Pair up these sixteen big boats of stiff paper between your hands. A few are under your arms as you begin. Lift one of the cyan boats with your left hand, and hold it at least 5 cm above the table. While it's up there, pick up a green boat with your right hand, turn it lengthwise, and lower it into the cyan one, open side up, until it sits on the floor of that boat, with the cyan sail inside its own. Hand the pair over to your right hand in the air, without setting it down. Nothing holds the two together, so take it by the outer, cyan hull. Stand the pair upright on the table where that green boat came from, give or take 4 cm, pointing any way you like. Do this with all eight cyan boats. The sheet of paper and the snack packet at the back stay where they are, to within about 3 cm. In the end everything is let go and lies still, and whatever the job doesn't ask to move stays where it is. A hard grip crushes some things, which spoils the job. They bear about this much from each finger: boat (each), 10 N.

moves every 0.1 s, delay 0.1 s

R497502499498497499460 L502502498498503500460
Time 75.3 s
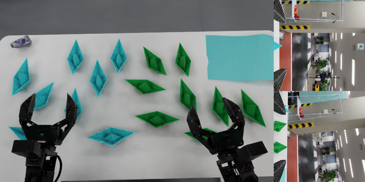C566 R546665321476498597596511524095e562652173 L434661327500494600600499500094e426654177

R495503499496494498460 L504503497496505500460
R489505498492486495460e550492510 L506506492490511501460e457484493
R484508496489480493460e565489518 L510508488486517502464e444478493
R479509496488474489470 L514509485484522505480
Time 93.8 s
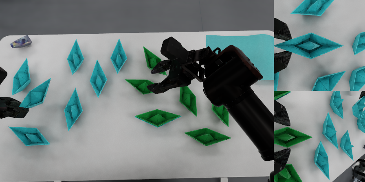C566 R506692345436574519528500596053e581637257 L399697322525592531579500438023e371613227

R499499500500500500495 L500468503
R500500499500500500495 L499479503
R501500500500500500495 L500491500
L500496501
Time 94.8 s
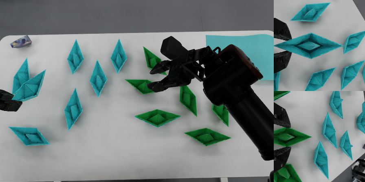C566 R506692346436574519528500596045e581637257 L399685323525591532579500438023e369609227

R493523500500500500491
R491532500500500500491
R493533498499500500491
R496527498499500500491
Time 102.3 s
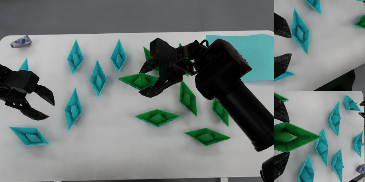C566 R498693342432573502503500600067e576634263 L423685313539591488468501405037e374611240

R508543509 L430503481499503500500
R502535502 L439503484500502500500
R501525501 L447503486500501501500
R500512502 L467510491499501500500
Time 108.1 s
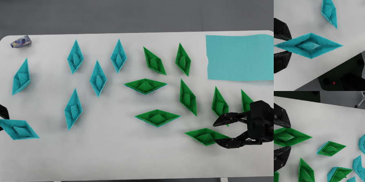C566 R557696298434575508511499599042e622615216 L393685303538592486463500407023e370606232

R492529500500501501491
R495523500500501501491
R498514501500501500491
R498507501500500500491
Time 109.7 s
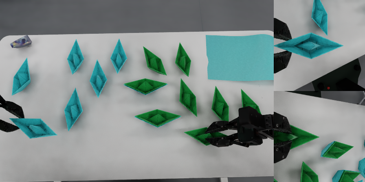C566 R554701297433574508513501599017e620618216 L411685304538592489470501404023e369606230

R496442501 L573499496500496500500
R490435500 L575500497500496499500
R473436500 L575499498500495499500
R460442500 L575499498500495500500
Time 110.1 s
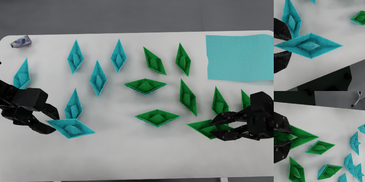C566 R550677297434575508514501599017e624609218 L440686302539592492479500402023e374613235

R442454501502497501500 L575498498501495500500
R432466502503497501500 L575498497501495499500e532529535
R424480500502497502500 L567498498500496499500
R425489501502497502500 L558499498500497500500
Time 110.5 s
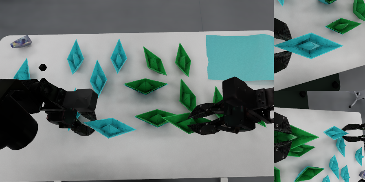C566 R529665298434575508513501599017e619616227 L466685301539592496487501401023e383623245

R434495499501497501500 L540500498
R443496499501497501500 L526500497500499500500
R460497500 L510500500
R474500500 L504500500
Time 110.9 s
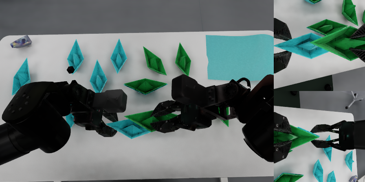C566 R504664299433574507510500600017e605628243 L480685301539592497490501400023e393629253

R483506501
R484510501
R487516501
R488519501
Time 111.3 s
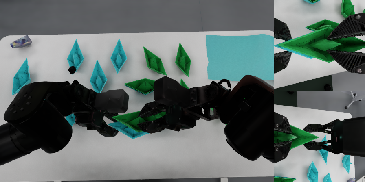C566 R496667300433574507509499600017e599632247 L481685301539592497490501400023e394629253

R492518499
R495515498
R498508499
R499503499
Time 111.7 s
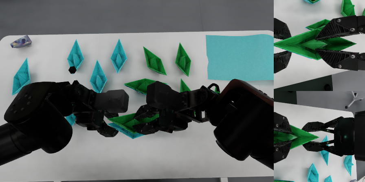C566 R494672300433574507509499600017e597634247 L481685301539592497490501400023e394629254

hold
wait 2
R500504500
R500507499
R499513499500501501500
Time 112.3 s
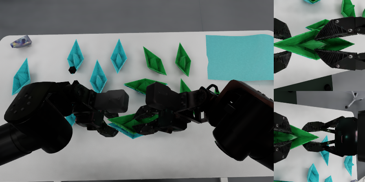C566 R494673300433574507509499600017e597634246 L481685301539592497491501400023e394629254

R499518499500501502500
R501519497
R502516498
R501509499
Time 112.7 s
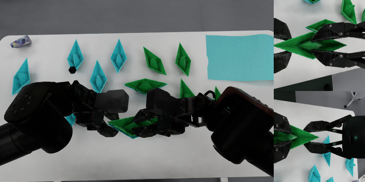C566 R493680299432573507510499600017e598636243 L481685301539592497491501400023e394629254

R501505500
R501503500
R501503500
R501502500500501500540
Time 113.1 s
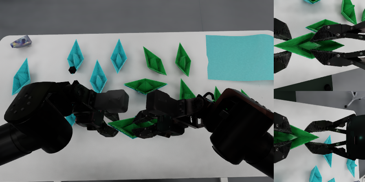C566 R493681299432573507510499600017e598637242 L481685301539592497491501400023e394629254

R501501500500501500540
R501500500500500500540
R500500500500500500534
R500501500500500501522
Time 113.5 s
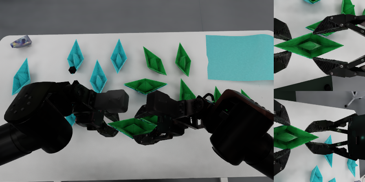C566 R493682299432573508510499599064e598637242 L481685301539592497491501400023e394629254

R499502501500500501513
R498509501499501502505
R495514500
R494517499
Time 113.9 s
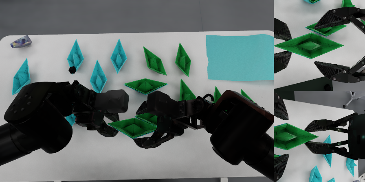C566 R492683300430571508511500599077e597638241 L481685301539592497491501400023e394629254

R492516499500500501500
R495510499500500501495
R499505498499500500495
R500501499500500500491
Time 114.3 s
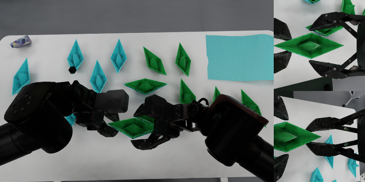C566 R490688300430571508511500599075e596640240 L481685301539592497491501400023e394629254

R500501499500500500491
R500501499500500500492
R500501500500500500495
hold
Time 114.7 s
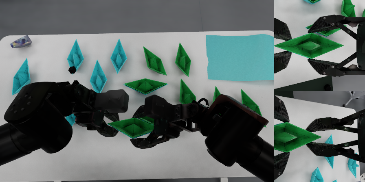C566 R490688300430571508511500599068e596640239 L481685301539592497491501400023e394629253

hold
L493499500500500500515
R500500500500500500507 L486499500500500500515
R507500500 L470498503500497496512
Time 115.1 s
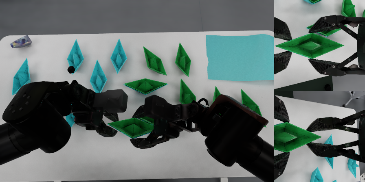C566 R490688300429570508511500599067e597639239 L479685301539592497491501400029e392628252

R514500500 L459497505499495492505
R531500500500499500500 L452499513500487485500
R544499500500498499500 L454500517501481478500
R560500502500498498500 L447502519502476477500
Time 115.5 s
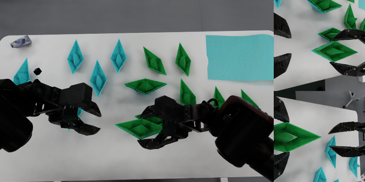C566 R499688299429570507509500600067e602636235 L465683305555583502502502400037e381625237

R568500501500497498500 L442503522504474478500
R574502502500498498500 L440504521505473482500
R573502502500498498500 L440506520504473486500
R571506502499498498500 L442505519503474492500
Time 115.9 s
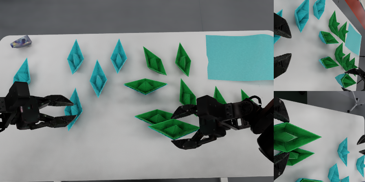C566 R529688298430571503504499600067e616623226 L441683317572559535543501410037e372620215

R567508501499498498500 L442505520502474496500
R553522501 L444503520499474500500e503504480
R540533501500500498500 L444503520496474502500e503505486
R521540498 L447499520493475505500
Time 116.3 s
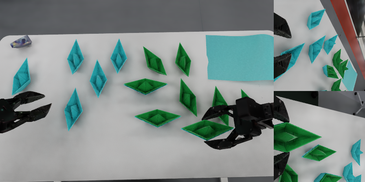C566 R550695298432573502501499600067e620618221 L418685326554559560574500433037e371620209

R508542498 L447499521490475508500
R500532498 L449496523485476509500
R499522499 L449495523480475509500
R499511501 L454493522479479508500
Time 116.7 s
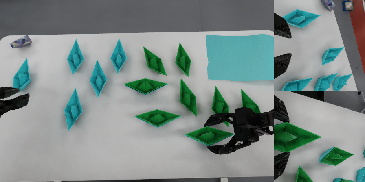C566 R553708297432573501501500600067e617624221 L398687333526576559592499461037e372619216

R499505501 L464492522480483506500
R500500501500500501514 L477501518486488503500
R500500501500500500511 L489508513493493501500
R499500501500500500509 L495517503496497500500
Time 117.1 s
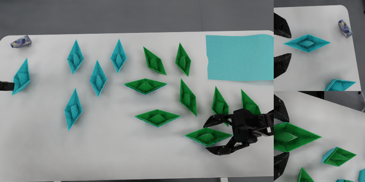C566 R553710297432573501502500600072e616626221 L385688340507590542599500483037e378620238

L499518501e499496503
L499511500e497495499
L496504498
hold
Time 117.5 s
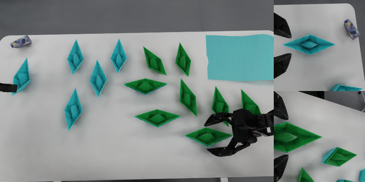C566 R553711297432573501502500600078e616625221 L384693340507591540599500484037e379620241

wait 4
R500492500 L500505502
R500485500 L500511503
R502468501500501500495 L502522505
R503455501500502500495 L502530506499499500500
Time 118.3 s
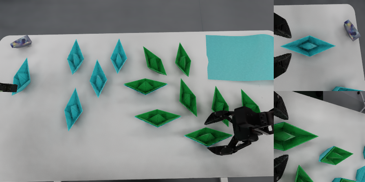C566 R552704297431572501503501600078e618621220 L383697342506591541599500484037e380621242

R506455507501509499495 L503530503499499500495
R508463510501515499495 L502524502500500500495
R512480511500522498495 L500516499500500500495
R515493515500528498495 L502510497499500500495
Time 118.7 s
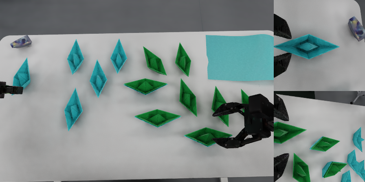C566 R555688304433572519526499597072e624607218 L384707343505591541599501485033e382624243

R516501512498530499495 L502504499499500500495
R516503513498531499495 L501502500500500500495
R516503514499531498495 L501501500500500500495
R515503514499530498495 L501501499500500500495
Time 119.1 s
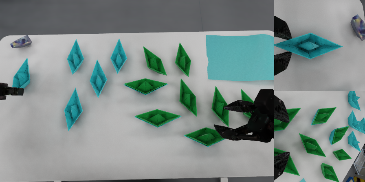C566 R562688311450573547568500573066e627597216 L384707343505591541599501485027e383624243

R514502514498530499495 L501501499500500500495
R513501516499531500495 L501501499500500499495
R511499517500529500495 L500500499500500500495
R509497518500527501495 L500501499500500500495
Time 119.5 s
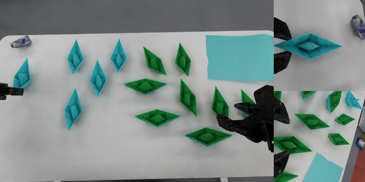C566 R569689317477575562593499536061e626601215 L384707343506591541599501485024e382624243

R505497515501520501495 L500495499500500500508
R503498512501513501495 L500489500
R502507505500507500495 L499473502
R501512502501502500495 L499461503
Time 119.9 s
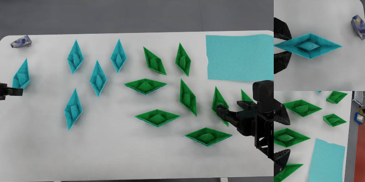C566 R571689322490574566599500515056e623611214 L384705342506592540599500485024e382623243

R501510499500500500495 L498454505
R501505498499501500495 L500455504e491479503
R501502499499501500495 L500466504e492481503
R501500500500500500495 L498478502
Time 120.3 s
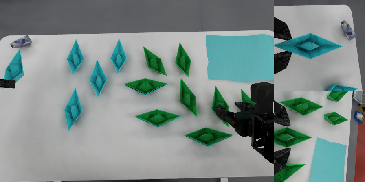C566 R571692322490574566599500514050e622614214 L384689343506591540599500486024e379617244

R501500500500500499495 L500491500
L500496502
L499498502
L500498501
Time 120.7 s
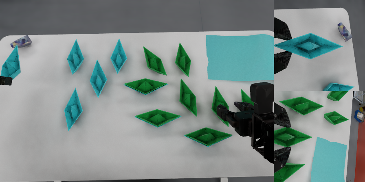C566 R572692322491574566599500514046e622615214 L384686343506591540599500485024e378615244

hold
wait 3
R500506502500500500495 L500499501500500500506
R499511504500500500495 L500500500
R499523507500501501491
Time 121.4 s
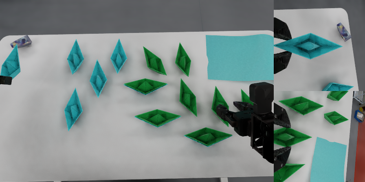C566 R571693323491574566599499514043e621616214 L384685343506591541599501485024e378615244

R498530509500501501491
R498530505499501501491 Le497491500
R499524503500500500491 Le496490500
R501515502500500500491 L496500500
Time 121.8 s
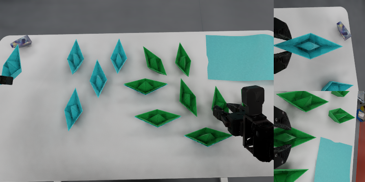C566 R571705326491574567599499514032e617625215 L384685343505591540599501485024e377614244

R500509499499500501491
R501502501500500500491
R501501501500500500491
R501500501500500500491
